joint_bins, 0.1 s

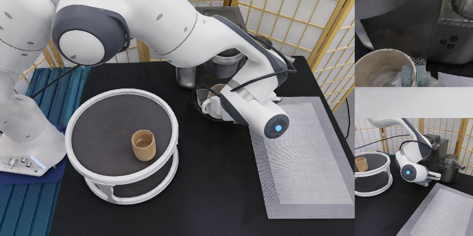R joints -1 45 -1 -94 62 109 87, 637 139 99, -10 83 -55, 99 12 0, 8. Camera 408 -444 785, 3 58 -81, 100 -5 0

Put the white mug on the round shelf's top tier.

128 125 127 127 126 127 130 0
